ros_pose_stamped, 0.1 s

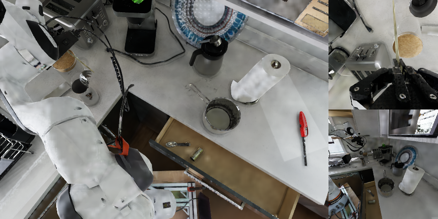R 590 320 372, 46 8 -89, -63 73 -26, 7. Camera 85 -85 1015, 34 0 -94, -1 -100 0
pose: {position: {x: 0.5903, y: 0.3200, z: 0.3723}, orientation: {x: -0.363, y: 0.901, z: -0.050, w: 0.233}}
gripper: {position: 0.0065}

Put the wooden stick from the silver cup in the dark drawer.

pose: {position: {x: 0.6030, y: 0.2625, z: 0.3744}, orientation: {x: -0.381, y: 0.905, z: -0.026, w: 0.187}}
gripper: {position: 0.0004}
